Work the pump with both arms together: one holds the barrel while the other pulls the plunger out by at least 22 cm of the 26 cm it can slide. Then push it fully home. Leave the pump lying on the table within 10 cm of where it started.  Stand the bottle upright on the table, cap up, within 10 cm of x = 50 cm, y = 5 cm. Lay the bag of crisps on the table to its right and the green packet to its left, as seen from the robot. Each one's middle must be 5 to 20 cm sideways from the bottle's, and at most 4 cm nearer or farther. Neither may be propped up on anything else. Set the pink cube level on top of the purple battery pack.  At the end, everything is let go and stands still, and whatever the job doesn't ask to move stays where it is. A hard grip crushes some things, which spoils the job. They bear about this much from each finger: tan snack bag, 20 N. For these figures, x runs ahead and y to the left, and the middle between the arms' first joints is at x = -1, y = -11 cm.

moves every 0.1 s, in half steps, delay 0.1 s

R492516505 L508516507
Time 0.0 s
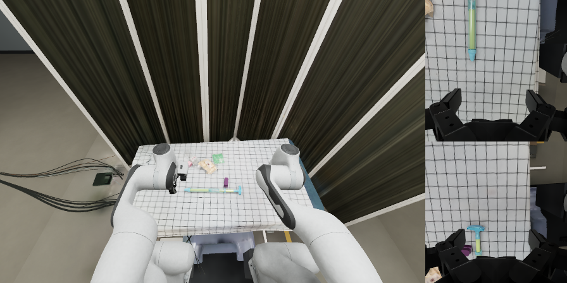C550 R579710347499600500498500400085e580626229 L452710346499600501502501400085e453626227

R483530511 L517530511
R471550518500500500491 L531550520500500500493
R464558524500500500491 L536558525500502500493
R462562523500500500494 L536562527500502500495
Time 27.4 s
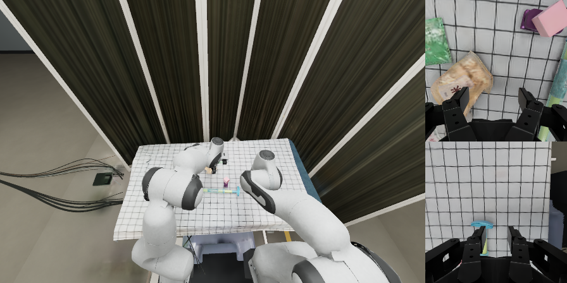C550 R564732355499600500499500400031e579620247 L501761402491599504504505400067e468633309

L449506542500536506500
L451506543500536504505
L451506541500536504500
L451506541500536504500
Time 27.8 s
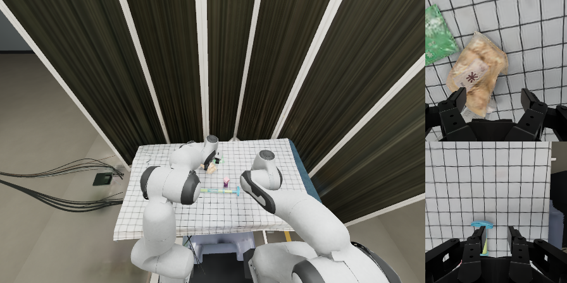C550 R564732355499600500499500400031e579620247 L490762410488599507477504403074e465635312

L451506543500536504500
L453506543502536504505
L453508541502538504505
L453508539500536504506
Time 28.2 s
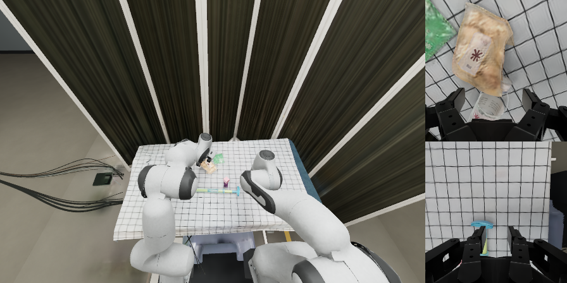C550 R564732355499600500499500400031e579620247 L480763418487599511451503413078e462638316

L457506535500530504500
L472504528500520502500
L480504521500518502500
L483504517500518502500
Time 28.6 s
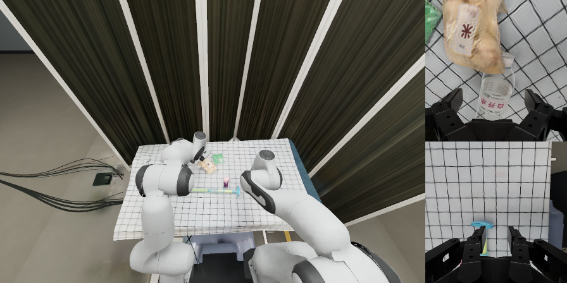C550 R564732355499600500499500400031e579620247 L472764424486598514435502424082e458640319

L479502519500514502500
L483504515500512500500
L491502513500510500500
L493502510500506500500
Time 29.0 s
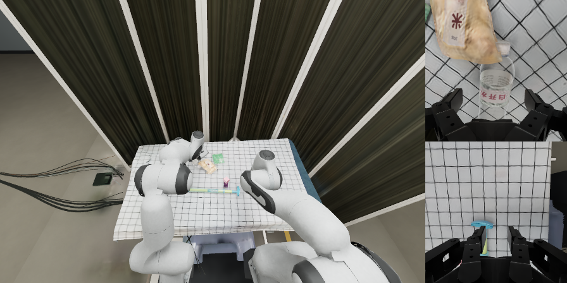C550 R564732355499600500499500400031e579620247 L468764427487598515428501431082e457641320

L491502509500506500500
L489504511500508500500
L487504513500510500500
L491504509500506500500
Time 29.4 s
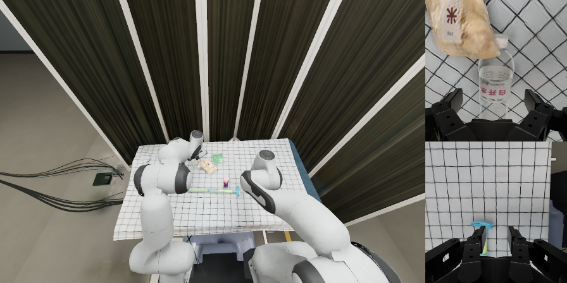C550 R564732355499600500499500400031e579620247 L466764429487598516424500435082e456642321

L500502504
hold
hold
hold
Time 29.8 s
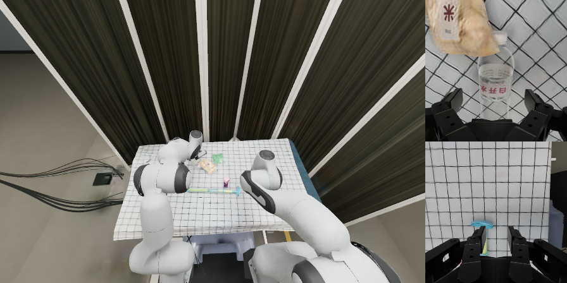C550 R564732355499600500499500400031e579620247 L466764429487598516423500436082e455642321

hold
L496516504
L494530506
L493544508
L495544508
